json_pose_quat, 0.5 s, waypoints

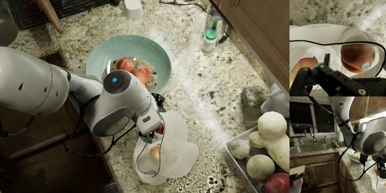R 637 -189 50, 33 -13 -93, 84 48 23, 88. Camera 257 -536 1067, 35 39 -85, 74 -67 0
{"arm": {"position": [0.637, -0.189, 0.050], "rotation": [0.179, 0.508, 0.842, 0.030], "gripper": 0.088}}

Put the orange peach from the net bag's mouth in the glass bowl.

{"arm": {"position": [0.653, -0.190, 0.030], "rotation": [0.177, 0.511, 0.840, 0.036]}}
